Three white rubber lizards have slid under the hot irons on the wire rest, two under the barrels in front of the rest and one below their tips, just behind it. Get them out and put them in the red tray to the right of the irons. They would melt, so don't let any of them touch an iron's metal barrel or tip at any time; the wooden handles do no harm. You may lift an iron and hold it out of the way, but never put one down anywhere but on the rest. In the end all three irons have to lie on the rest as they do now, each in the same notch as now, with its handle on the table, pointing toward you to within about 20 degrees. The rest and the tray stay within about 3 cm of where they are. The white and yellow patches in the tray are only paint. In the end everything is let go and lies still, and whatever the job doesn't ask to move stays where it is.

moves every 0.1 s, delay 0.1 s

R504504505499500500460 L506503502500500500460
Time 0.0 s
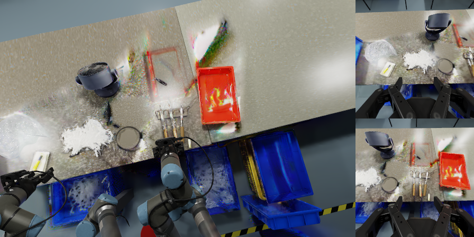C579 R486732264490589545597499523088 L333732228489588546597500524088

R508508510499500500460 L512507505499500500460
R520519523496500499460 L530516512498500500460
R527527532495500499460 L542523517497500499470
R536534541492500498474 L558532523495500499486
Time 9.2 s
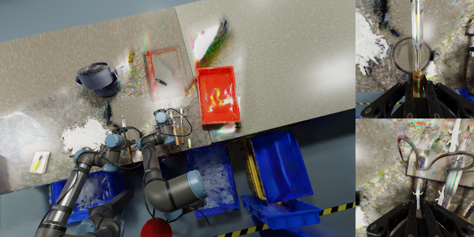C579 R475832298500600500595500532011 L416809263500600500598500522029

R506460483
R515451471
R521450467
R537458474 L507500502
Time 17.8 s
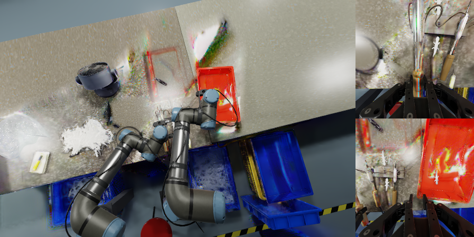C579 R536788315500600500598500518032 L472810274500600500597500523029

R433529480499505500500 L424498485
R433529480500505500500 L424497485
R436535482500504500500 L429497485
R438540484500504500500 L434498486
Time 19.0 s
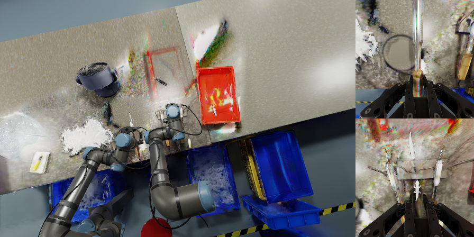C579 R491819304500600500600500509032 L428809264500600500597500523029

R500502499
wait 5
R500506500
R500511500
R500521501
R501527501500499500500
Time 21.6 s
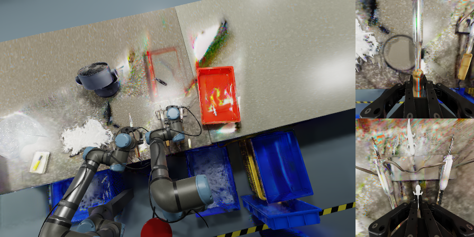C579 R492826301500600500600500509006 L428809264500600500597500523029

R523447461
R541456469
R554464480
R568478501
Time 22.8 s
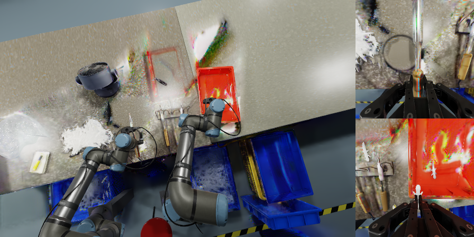C579 R552802310500600500600500509006 L428809264500600500597500523029

R568498538
R561509534
R553519531
R536543523
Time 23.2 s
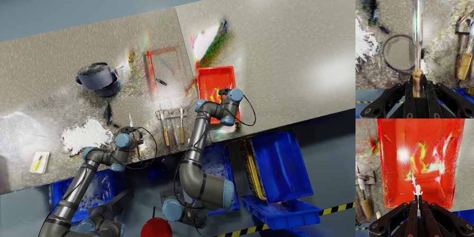C579 R575802324500600500600500509006 L428809264500600500597500523029

R524558518
R510564511
R506557508
R502541503
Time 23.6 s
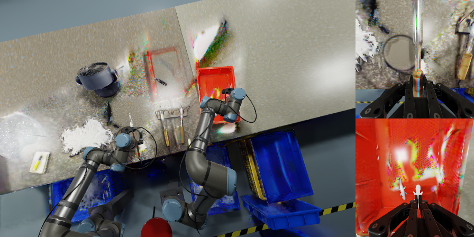C579 R583821331500600500600500509006 L428809264500600500597500523029

R501530501
R501514499
R501507499
R501502499
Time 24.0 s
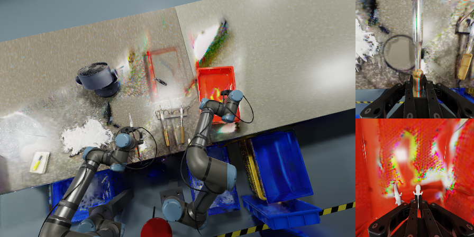C579 R584830332500600500600500509006 L428809264500600500597500523029

R500502499
hold
hold
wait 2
R500500500500500500526
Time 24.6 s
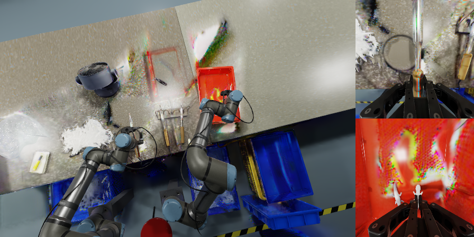C579 R584831331500600500600500509006 L428809264500600500597500523029

R500499500500500500526
R500499500500500500526
R500499500500500500516
R499492500500500500505
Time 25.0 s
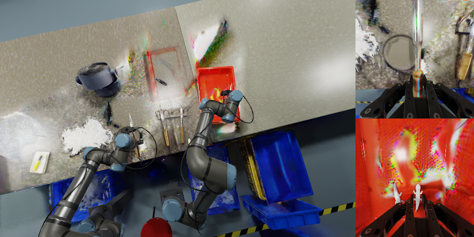C579 R584831331500600500600500509030 L428809264500600500597500523029

R499485500
R497464501500499500500
R496449502
R488435503501497500500
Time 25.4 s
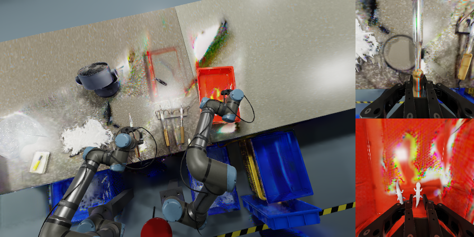C579 R583824331500600499600500510032 L428809264500600500597500523029

R483432504501497499500
R466444507501496500500
R454459509501497500500
R437482512500497500500
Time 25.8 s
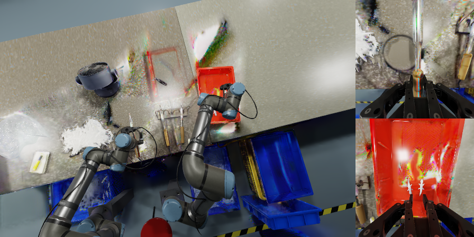C579 R575803333500600500599500514032 L428809264500600500597500523029

R430492513500497500500
R425500514500496500500
R427501514501496500500
R426501514501497500500
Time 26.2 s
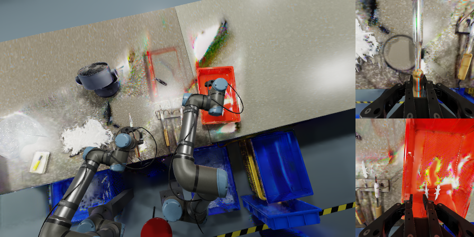C579 R550801337500600499598500518032 L428809264500600500597500523029

R426502514500497500500
R425501513500497500500
R425501514500497500500
R425502513501497500500
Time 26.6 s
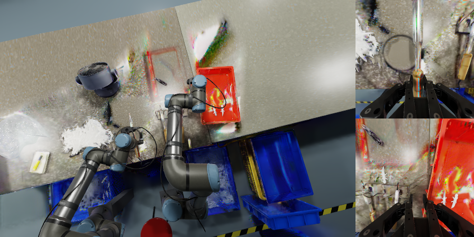C579 R524802341500600499598500522032 L428809264500600500597500523029

R426502514
R428513509500498500500
R430523505500498500500
R444536498
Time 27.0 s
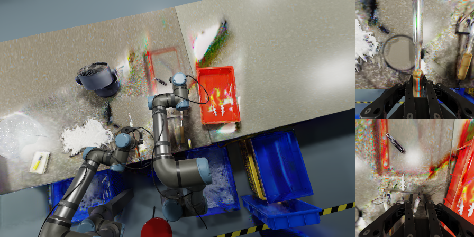C579 R497805345501600500597499525032 L428809264500600500597500523029

R457542493
R475536491
R483525493
R494511496
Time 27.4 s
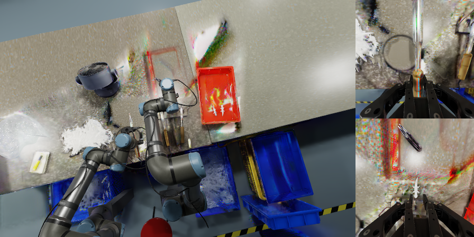C579 R483818343501600500596499526032 L428809264500600500597500523029

R497505498
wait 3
R500505500
R501510500500501501500
R501521500
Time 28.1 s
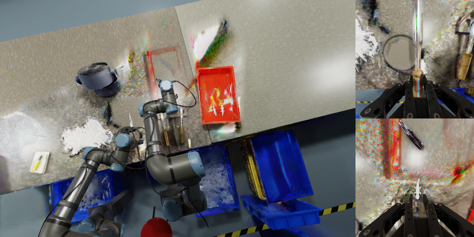C579 R482820342500600500597499526032 L428809264500600500597500523029

R502528500
R501528500
R501523500
R500515500
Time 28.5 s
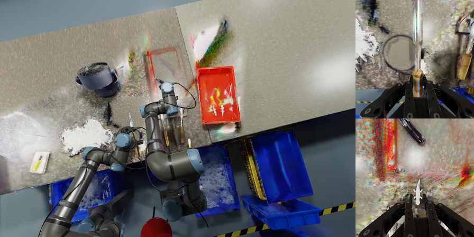C579 R482829342500600500597500525032 L428809264500600500597500523029

R500512500
R500506499499500500468
R501504499499500500468
R501501499500500500468
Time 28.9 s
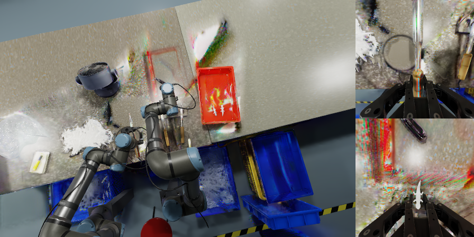C579 R482833342500600500597500525025 L428809264500600500597500523029

R501501500500500500482
R500501500500500500494
R500500500500500500495
R500500500500500500495
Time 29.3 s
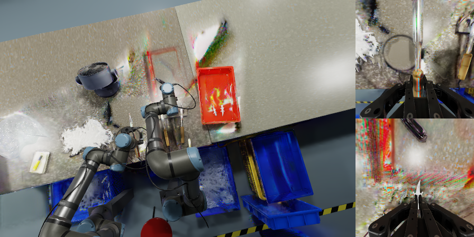C579 R482833342500600500597500525006 L428809264500600500597500523029

hold
hold
hold
hold
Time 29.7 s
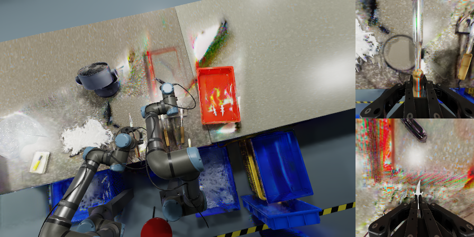C579 R482833342500600500597500525006 L428809264500600500597500523029

R499494502
R498488504
R497473512
R497462518
R502449522
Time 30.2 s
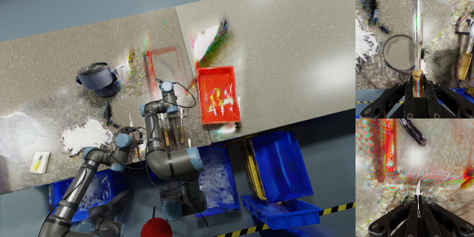C579 R482828344500600499597500525006 L428809264500600500597500523029

R509445520
R527452520
R541464520
R559478520
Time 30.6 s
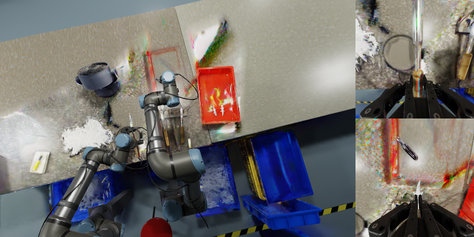C579 R487810352500600499597500525006 L428809264500600500597500523029

R565485519
R572490516
R572491512
R573494505 L507500502
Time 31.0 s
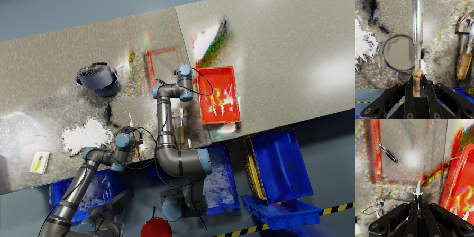C579 R510805358500600500597501525006 L428809264500600500597500523029

R574495501 L515500504
R574496497 L536500508
R574496496 L551501511
R574497495 L568501514
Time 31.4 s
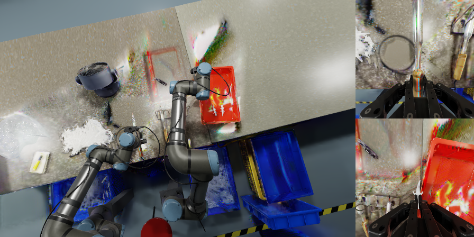C579 R536803359499600500597501525006 L436809265500600500597500523029

R574497495 L573502516
R573498495 L577502517
R573499495 L577502517
R562512495 L577502516
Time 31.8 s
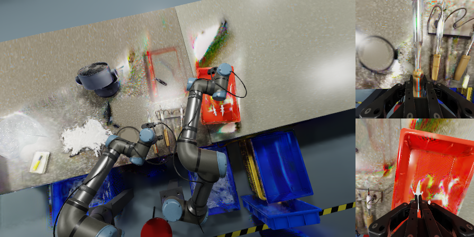C579 R563801358499600500597501525006 L462809272500600500597500523029

R551523495 L577502516
R532546494 L568506515
R523558495 L558509515
R511560495 L534523518
